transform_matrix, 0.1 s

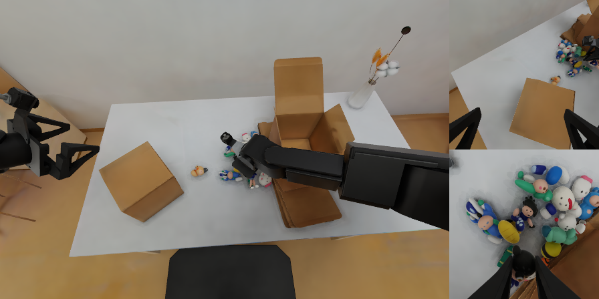R 501 -50 86, 26 1 -97, 74 -64 20, 26. L 452 336 314, 63 -43 -64, -57 -82 0, 99. Base. Camera 220 24 672, 50 0 -87, 0 -100 0
right matrix: 0.614 0.745 0.262 0.501 0.771 -0.637 0.006 -0.050 0.171 0.198 -0.965 0.086; gripper: 0.026
left matrix: 0.530 -0.566 0.631 0.452 -0.367 -0.824 -0.431 0.336 0.764 -0.003 -0.645 0.314; gripper: 0.099
base: 0.000 0.000 0.000

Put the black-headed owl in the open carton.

right matrix: 0.609 0.745 0.272 0.505 0.772 -0.635 0.011 -0.048 0.181 0.203 -0.962 0.091; gripper: 0.021
left matrix: 0.530 -0.565 0.632 0.452 -0.367 -0.825 -0.430 0.336 0.764 -0.004 -0.645 0.314
